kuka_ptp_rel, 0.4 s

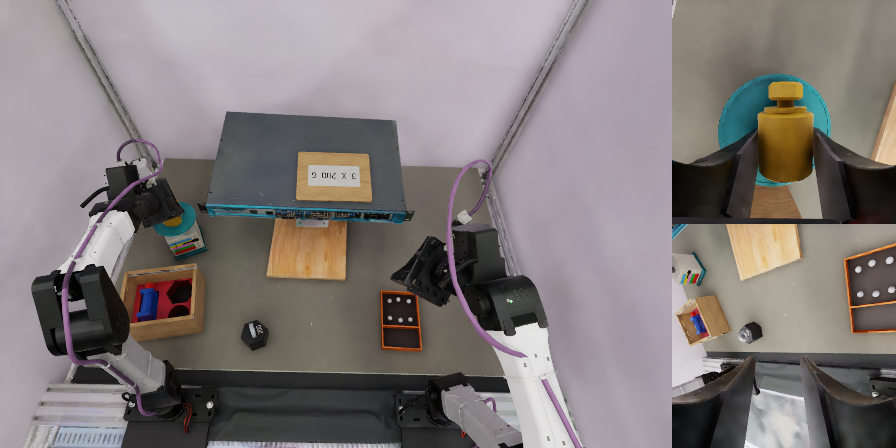R joints 14 53 73 -67 -12 43, 194 -197 293, 58 37 -72, -22 -79 -58, 42. L joints 13 96 74 -23 9 -13, 439 378 159, 71 1 -71, 27 -93 26, 46. Camera -140 -46 964, 57 -1 -82, 2 -100 3

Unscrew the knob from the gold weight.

R: PTP_REL {A1 -3.03, A2 7.08, A3 3.39, A4 -7.11, A5 -10.08, A6 11.09}
R: GRIP(42.3)
L: PTP_REL {A1 3.30, A2 -17.70, A3 -14.57, A4 4.18, A5 10.98, A6 4.02}
L: GRIP(0.0)
